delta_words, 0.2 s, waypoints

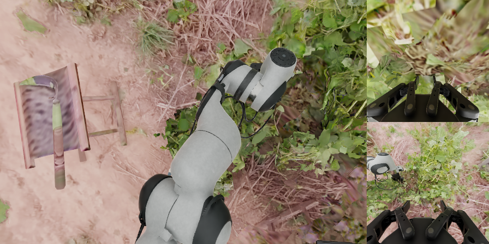R 496 513 -156, 3 88 47, 100 -4 2, 90. L 150 987 76, -4 96 -28, 100 2 -8, 45. Camera 1033, -16 99 0, 99 16 0

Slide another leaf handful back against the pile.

L left 1 up 28 near 6 tipnear 2 ccw 2 close 1
